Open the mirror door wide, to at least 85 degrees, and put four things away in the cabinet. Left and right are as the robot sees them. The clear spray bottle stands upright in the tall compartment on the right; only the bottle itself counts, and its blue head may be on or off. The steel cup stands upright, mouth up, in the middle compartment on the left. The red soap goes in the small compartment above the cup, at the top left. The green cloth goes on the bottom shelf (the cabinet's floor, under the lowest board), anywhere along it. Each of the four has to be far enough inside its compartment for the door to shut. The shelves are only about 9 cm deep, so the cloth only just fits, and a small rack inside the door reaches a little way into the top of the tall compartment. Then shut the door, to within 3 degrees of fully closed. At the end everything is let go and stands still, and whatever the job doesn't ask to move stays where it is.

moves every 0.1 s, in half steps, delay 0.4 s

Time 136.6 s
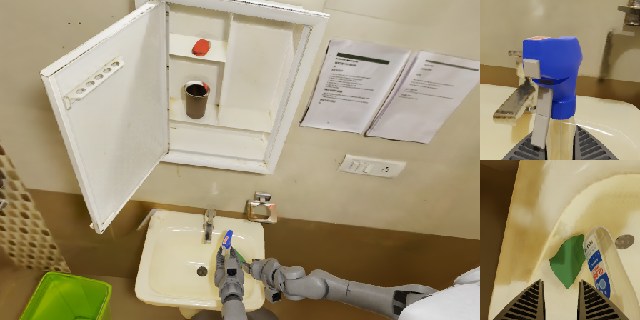C549 R555813388474581552407492466038e640700305 L531799396495542590599493509030e507697277

R488502518503498504494
R489500519
R490500518
R489500517
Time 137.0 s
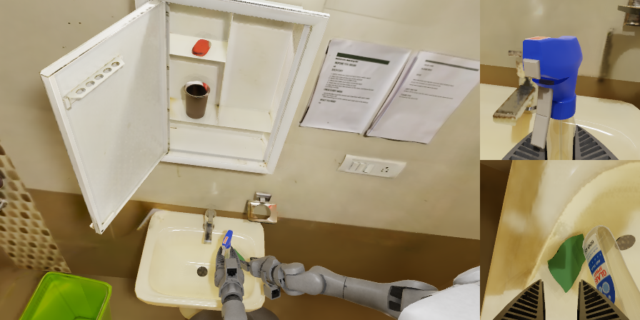C549 R553816391471582550407490464037e637700307 L531799396495542590599493509030e507697277

R489498517501498503500
R489498517
R491498516
R492494511
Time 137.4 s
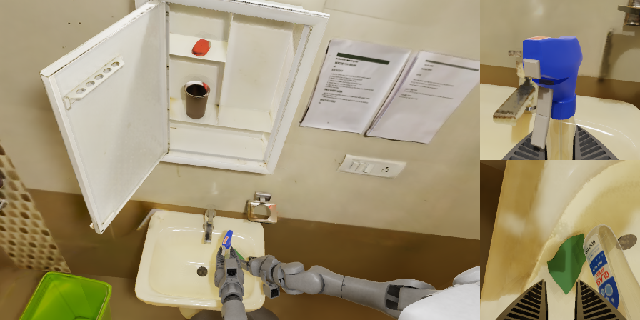C549 R553818392470581550408489463032e636700308 L531799396495542590599493509030e507697277

R493492510
R493492510
R493492510
R493492510
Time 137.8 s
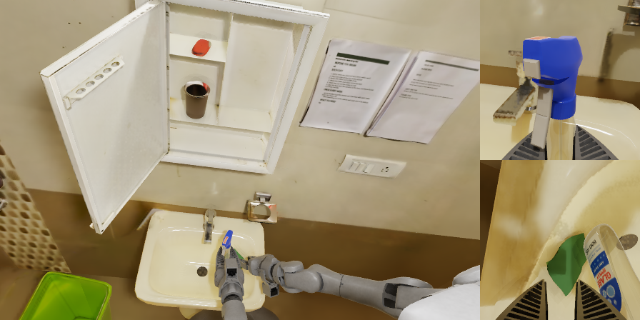C549 R552819393469581550408488463032e634700309 L531799396495542590599493509030e507697277

R494494506
R495496504
R498498504
hold
hold
